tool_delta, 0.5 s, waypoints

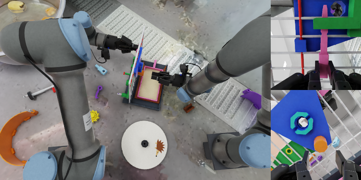R 128 834 393, -98 1 22, 17 64 75, 47. L 32 744 513, 97 0 -23, 0 100 0, 16. Camera 973, 3 94 34, 100 -3 0

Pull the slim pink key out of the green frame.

R500500500500500500501 L482501500500500500484
